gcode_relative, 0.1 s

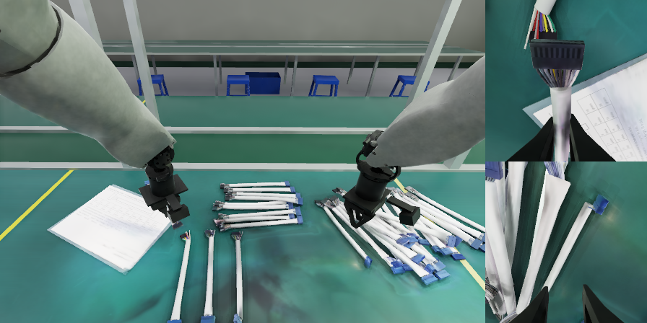R 574 -232 84, 1 -1 -100, -65 76 -1, 29. L 626 260 62, 10 7 -99, -59 81 0, 13. Base. Camera 151 58 532, 84 0 -54, 0 -100 0

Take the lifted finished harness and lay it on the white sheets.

T1 G91 G1 X-1.5 Y-17.6 Z-2.3 A-0.6 B-0.2 C-4.6 S29.5
T2 G91 G1 X5.3 Y10.0 Z-1.1 A0.0 B-0.3 C3.9 S0.0
